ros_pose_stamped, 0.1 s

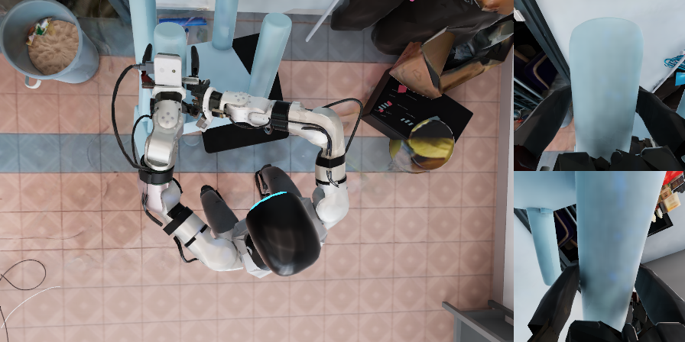R 395 88 986, 59 77 -24, -55 60 58, 65. L 449 48 1055, 85 -38 -38, -44 -89 -10, 79. Camera 214 33 1801, -8 -6 -99, -41 -91 9
right_pose: {position: {x: 0.3949, y: 0.0875, z: 0.9865}, orientation: {x: -0.106, y: 0.780, z: 0.434, w: 0.438}}
right_gripper: {position: 0.0645}
left_pose: {position: {x: 0.4490, y: 0.0475, z: 1.0548}, orientation: {x: 0.802, y: -0.215, z: 0.551, w: 0.087}}
left_gripper: {position: 0.0790}

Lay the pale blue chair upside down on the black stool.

right_pose: {position: {x: 0.3938, y: 0.0856, z: 0.9831}, orientation: {x: -0.116, y: 0.783, z: 0.416, w: 0.448}}
right_gripper: {position: 0.0236}
left_pose: {position: {x: 0.4444, y: 0.0466, z: 1.0683}, orientation: {x: 0.788, y: -0.213, z: 0.568, w: 0.106}}
left_gripper: {position: 0.0390}
